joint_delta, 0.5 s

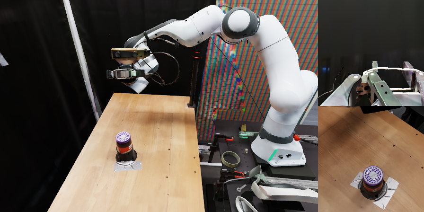R joints -39 41 38 -93 81 73 58, 609 169 476, -20 87 44, 97 23 -1, 44. Camera 413 676 730, 13 -80 -58, -99 -16 0

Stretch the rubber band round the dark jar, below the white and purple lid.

R564536430592364545487499
